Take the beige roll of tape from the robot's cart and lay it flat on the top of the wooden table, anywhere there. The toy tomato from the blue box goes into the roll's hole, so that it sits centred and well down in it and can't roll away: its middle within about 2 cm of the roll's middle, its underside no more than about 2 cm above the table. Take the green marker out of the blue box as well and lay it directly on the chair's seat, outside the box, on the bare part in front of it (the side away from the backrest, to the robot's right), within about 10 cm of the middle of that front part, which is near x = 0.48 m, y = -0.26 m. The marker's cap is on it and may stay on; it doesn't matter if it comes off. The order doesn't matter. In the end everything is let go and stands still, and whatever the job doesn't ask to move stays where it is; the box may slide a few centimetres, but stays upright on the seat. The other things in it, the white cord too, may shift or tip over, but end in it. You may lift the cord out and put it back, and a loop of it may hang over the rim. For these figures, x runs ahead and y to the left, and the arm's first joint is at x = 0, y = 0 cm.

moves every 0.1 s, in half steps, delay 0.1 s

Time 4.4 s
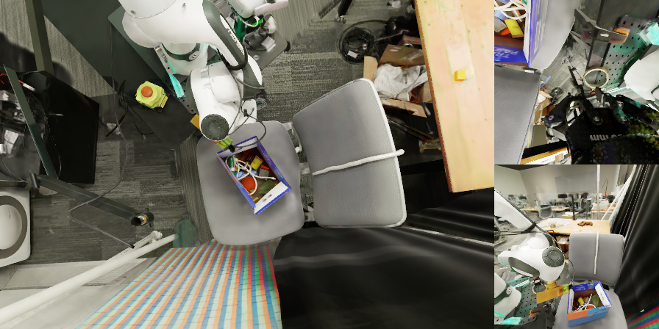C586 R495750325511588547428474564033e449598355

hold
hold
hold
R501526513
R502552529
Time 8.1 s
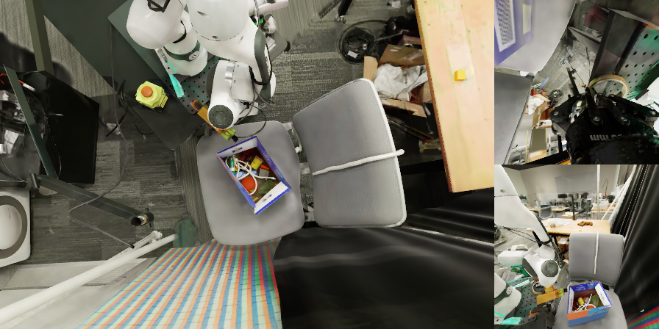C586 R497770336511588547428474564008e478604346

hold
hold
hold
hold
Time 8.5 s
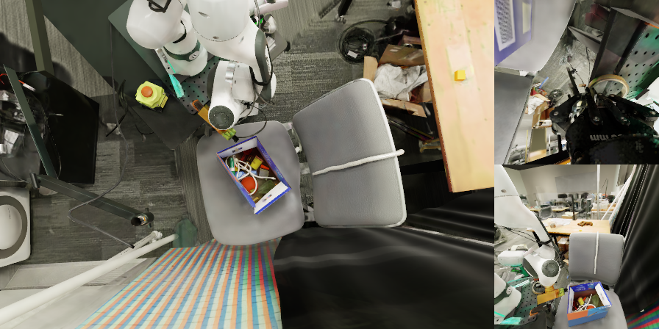C586 R497770336511587547428474564008e478604346

hold
hold
hold
hold
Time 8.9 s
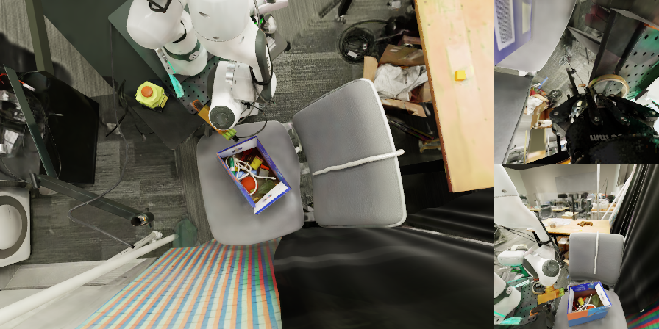C586 R497770336510587547427474564008e478604346

R509452491
R518406479
R547368484498508495493
R576344497494514489493
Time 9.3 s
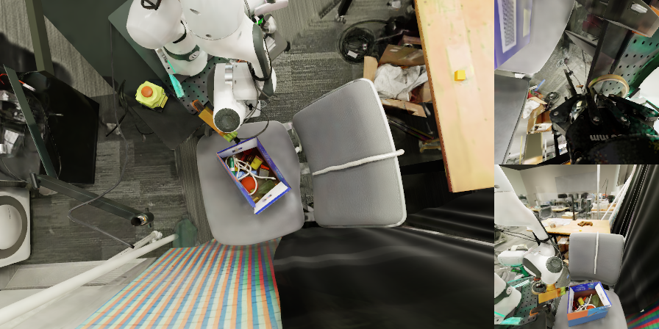C586 R496766334504587548427469562008e472603348

R602348526494520484493
R610360549491522485493
R613376566492522488493
R611388569493522490493
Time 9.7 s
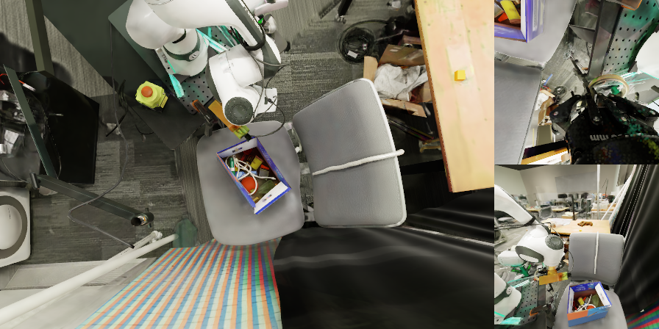C586 R511745333511589545432474569007e449598358

R611394569492520492493
R614396568494522493493
R619394568495522491493
R624394566498522490493
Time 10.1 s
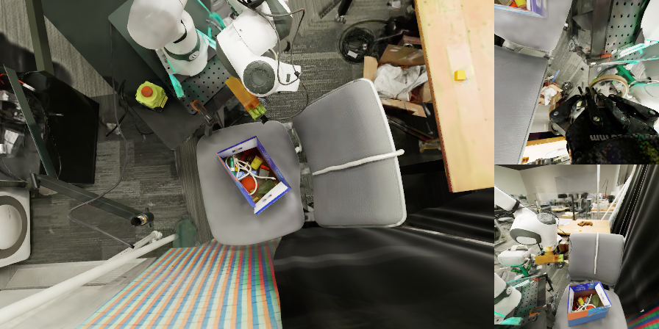C586 R527730341517591538440479577007e437599366

R628398566500522491493
R632404563499522493493
R622422556501520494493
R614438549501518494493
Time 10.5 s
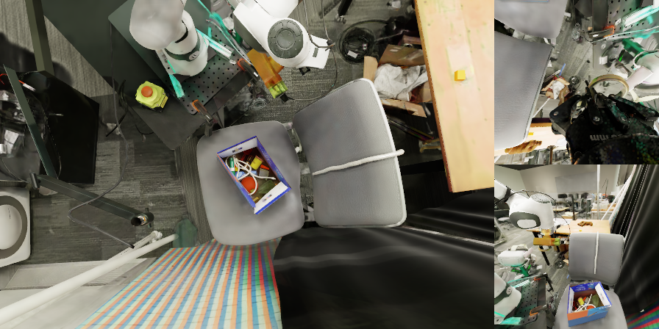C586 R543717347522592533447483583007e434599369

R607452541501516494493
R585472531500512496493
R588478528500512496493
R594480529501514494493
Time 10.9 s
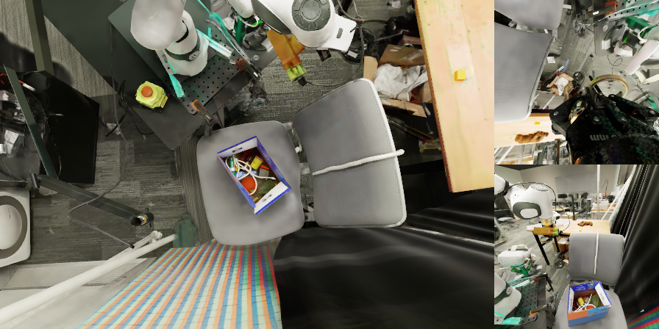C586 R557708353526592529454485587007e438599370

R606476532501516494493
R590482529501512494493
R594484529501512494493
R601488529501512494493
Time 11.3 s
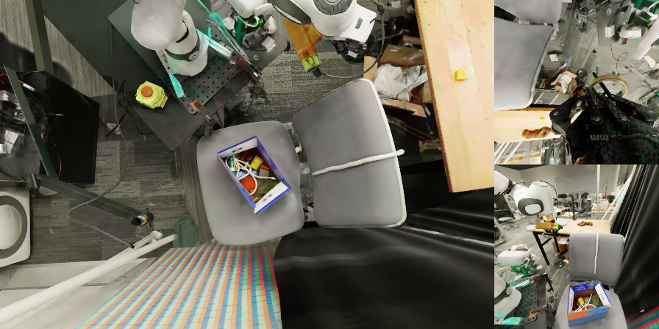C586 R568704355528592526459487590007e445598369

R610486529499514493493
R593490526500510496493
R596494525498510495493
R600496522497510497493
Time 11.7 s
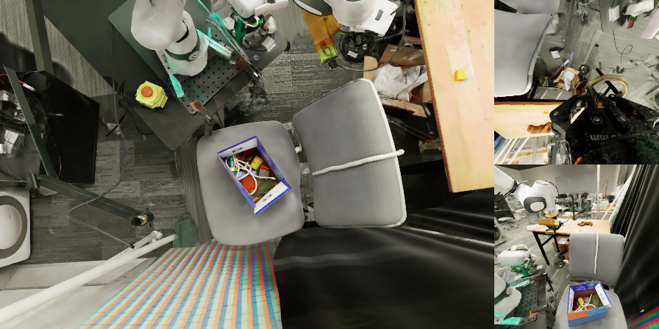C586 R580702358531592524465487593007e453597368

R610494523495512496493
R593496522495510496493
R598500522496510494493
R600502520498510495493
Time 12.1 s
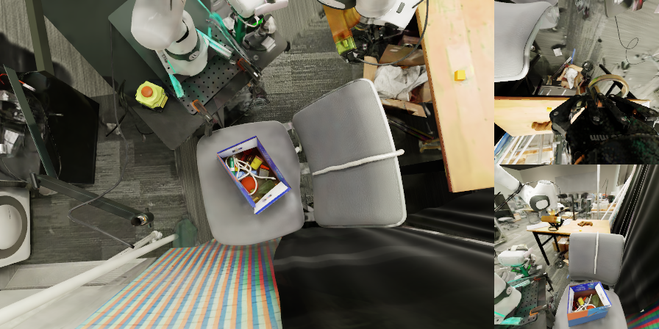C586 R591701360532592521470489595007e462598366

R610502523496512494493
R593502522498510495493
R598506522498510495493
R602508521498510495493
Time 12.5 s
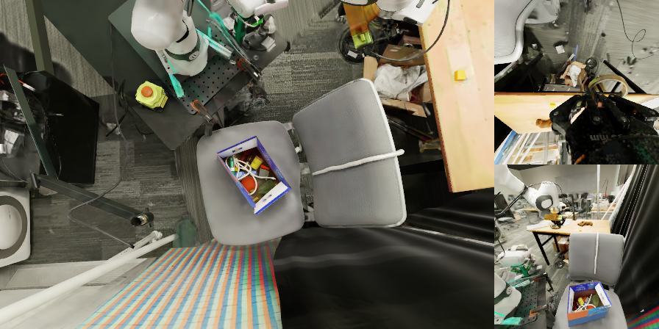C586 R603701361534593517475491596007e472600365

R613508522496512494493
R595508523498508495493
R599514524498508495493
R604518522498510495493
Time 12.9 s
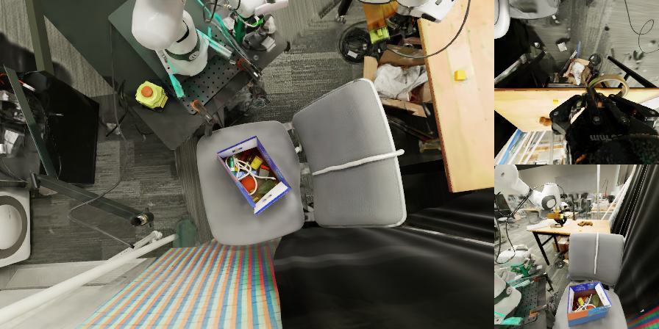C586 R614702362535593513480493598007e480602363

R613520522497512492493
R596518521499510493493
R597524517499508493493
R601526514496510494493
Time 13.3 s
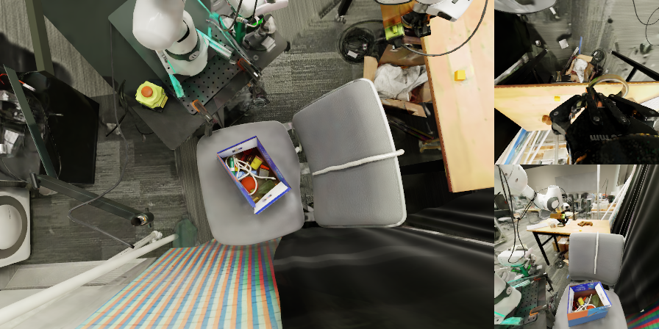C586 R627705363536593510486495599007e491608362

R611528512496512494493
R594524515496508494493
R596528516496508494493
R598530515496508494493
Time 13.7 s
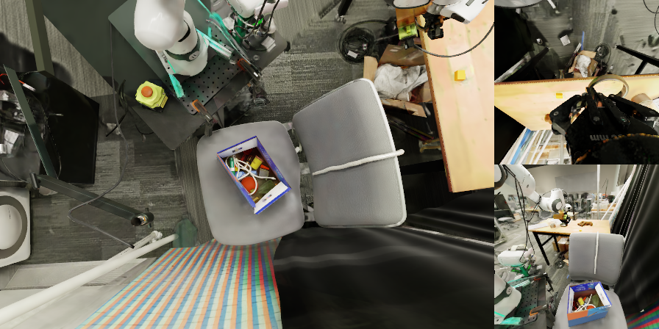C586 R637708363537593507491496600007e500613361

R607532515496510494493
R589526516497508497493
R589534517497506497493
R591540516496506498493
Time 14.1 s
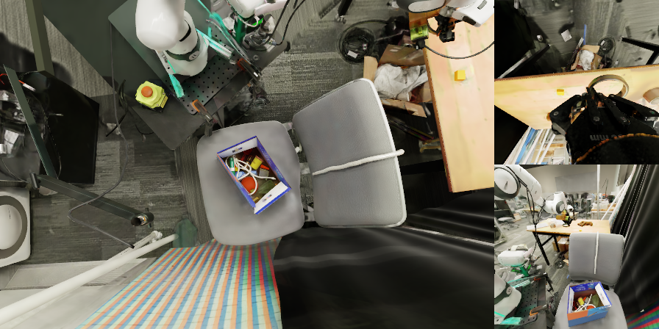C586 R650713362539592503497498600007e510622362

R596546516496508498493
R577536519496504498493
R574546520
R570552520
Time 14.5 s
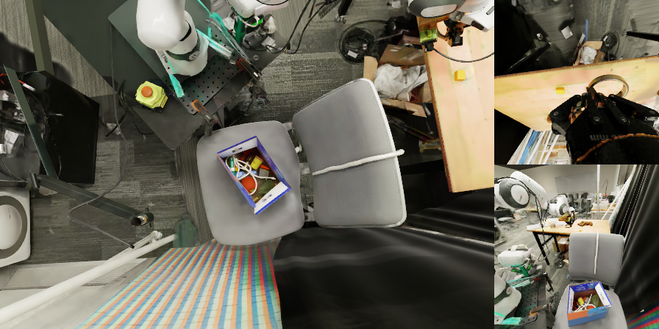C586 R660720362539592501501499600007e519632363

R566556518497500497493
R553542519
R545540522
R540532524
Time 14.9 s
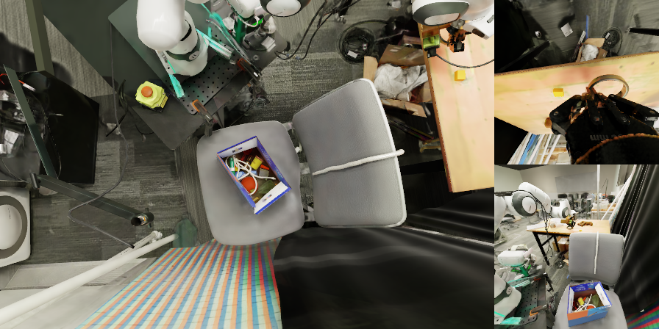C586 R666728361539592500502499600007e525642363

R535528524
R531526525
R527524523
R521520522
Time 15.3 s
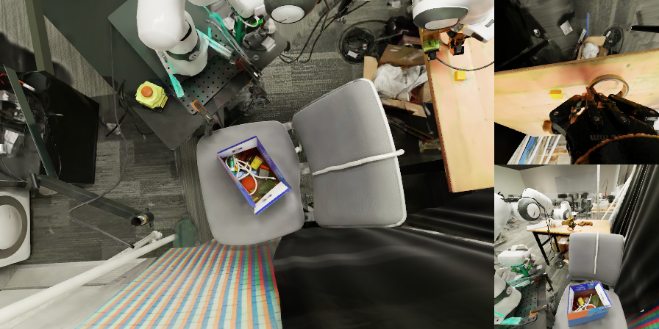C586 R670732361540592500502499600007e527648363

R516518523
R512518523
R509516524
R509514524
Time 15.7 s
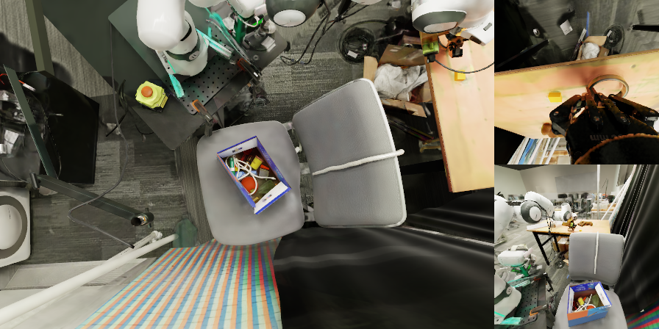C586 R671736361540592500502499600007e529651363

R509508524
R511502525
R509502524
R509502524
R509502524
R509502524
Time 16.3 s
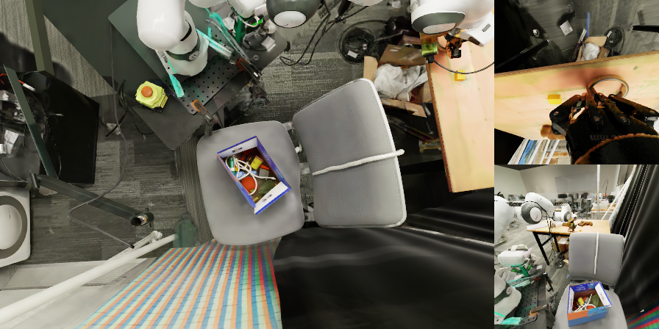C586 R671737361539592500502499600007e529652363

R510502522
R508502517
R506502507
hold
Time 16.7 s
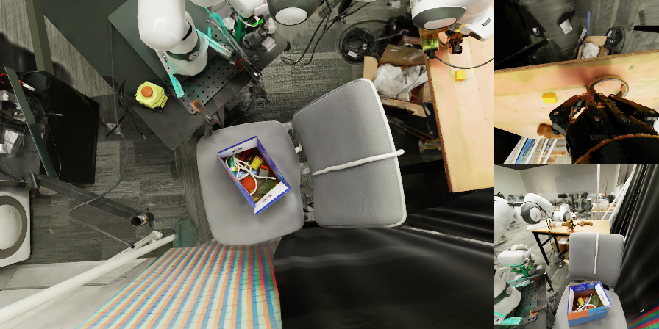C586 R672737364540592499501500600007e529653365

R502502496
R502502496
hold
hold
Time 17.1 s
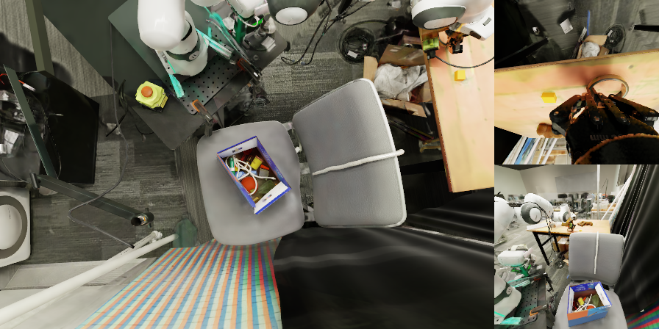C586 R672737364540592499501501600007e529653365

hold
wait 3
R498502499502500501526
R498502499502500501526
R498502499502500501525
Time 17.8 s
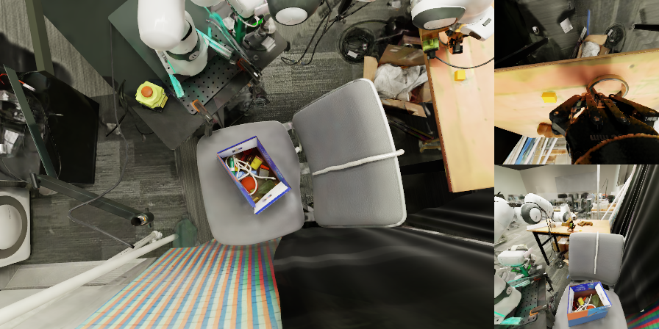C586 R672737364540591499502500600013e529654365

R499496502502500501515
R499494508502498501505
R500492511
R500492511
